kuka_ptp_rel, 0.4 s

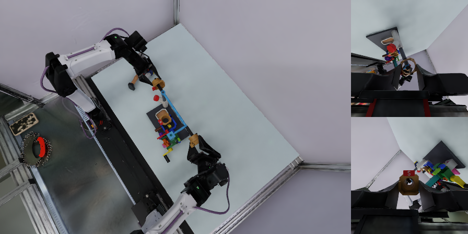R joints 2 80 49 -12 -40 95, 344 -152 196, 54 67 -52, -71 2 -71, 55. L joints 3 95 80 -57 31 -85, 362 211 197, 31 -50 -81, 93 -1 36, 44. Camera 217 -169 955, 15 21 -97, 81 -59 0

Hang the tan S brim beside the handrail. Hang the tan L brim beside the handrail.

R: PTP_REL {A1 1.83, A2 0.07, A3 0.02, A4 0.99, A5 1.39, A6 1.53}
R: GRIP(13.8)
L: PTP_REL {A1 -1.56, A2 -0.06, A3 -0.30, A4 0.80, A5 -0.50, A6 -1.25}
L: GRIP(0.0)
